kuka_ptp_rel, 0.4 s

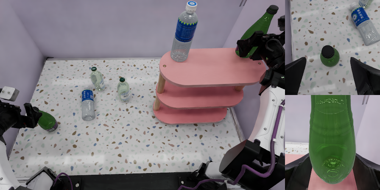R joints -35 80 84 -4 -39 0, 413 -453 424, 100 8 -2, 8 -100 -1, 68. L joints 43 54 46 -34 44 33, 258 400 208, 87 -15 -48, -18 -98 -2, 86. Camera -84 -36 838, 55 -3 -84, -4 -100 2

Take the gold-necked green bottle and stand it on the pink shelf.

R: PTP_REL {A1 -0.04, A2 -0.10, A3 -0.69, A4 -0.51, A5 -0.08, A6 0.09}
R: GRIP(26.6)
L: PTP_REL {A1 -5.44, A2 4.12, A3 -2.83, A4 3.44, A5 -1.66, A6 -0.80}
